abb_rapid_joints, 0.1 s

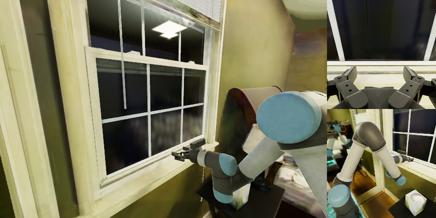R joints -193 -55 119 -231 -78 -3, 698 32 333, 98 0 -21, 0 -100 0, 84. Camera 228 541 718, 75 -63 -20, -64 -77 0
MoveAbsJ [-192.9,-55.2,118.8,-231.2,-77.5,-2.6], vmax, fine, tool0;
g_MoveTo 84.5;

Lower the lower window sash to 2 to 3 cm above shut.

MoveAbsJ [-193.1,-55.6,119.7,-231.7,-77.3,-2.7], vmax, fine, tool0;
g_MoveTo 84.6;
